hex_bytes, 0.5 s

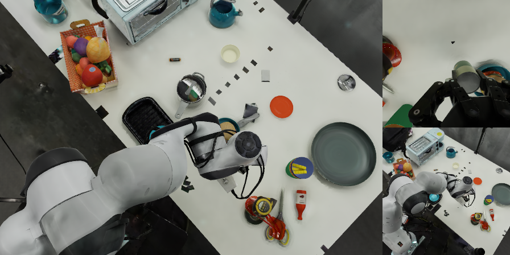R 139 1077 140, -1 100 3, -62 -3 78, 41. Camera 1179, 0 97 23, 100 0 0

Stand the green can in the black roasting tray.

981A947768047F980DFB0
